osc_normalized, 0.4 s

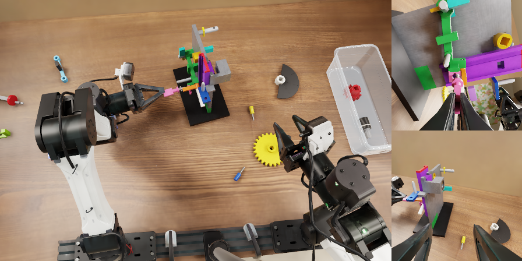R 217 -168 241, 93 34 -14, 34 -94 0, 44. L 393 117 108, 23 -97 1, -24 -5 97, 7. Camera -41 47 891, 37 -2 -93, -8 -100 -1

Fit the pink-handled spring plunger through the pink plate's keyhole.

[0.001, -0.002, -0.001, -0.001, 0.002, -0.004, 0.05, 0.003, 0.002, 0.001, 0.006, 0.015, 0.003, 1.00]
